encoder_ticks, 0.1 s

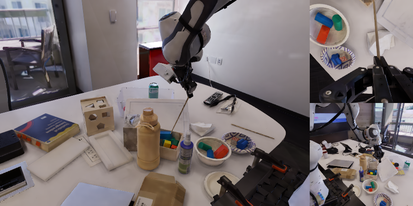R joints 23 25 -31 -122 -13 138 111, 542 -137 257, -12 -34 -93, 95 -31 0, 5. Camera 34 517 650, 66 -59 -48, -65 -76 3
2314,2336,1690,661,1895,3622,3315,5

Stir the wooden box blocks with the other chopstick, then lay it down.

2312,2340,1691,662,1897,3624,3312,0
